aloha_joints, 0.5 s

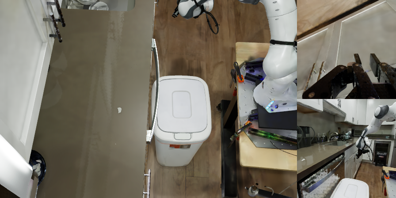R joints -57 46 9 -109 7 173 -33, 464 -511 -190, 29 -17 -94, 43 90 -3, 23. Camera 525 849 1403, 3 -45 -89, -100 -8 1
[-0.997, 0.799, 0.164, -1.909, 0.126, 3.024, -0.575, 0.27]

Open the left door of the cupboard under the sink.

[-1.145, 1.001, 0.303, -1.673, 0.132, 3.165, -0.642, 0.31]
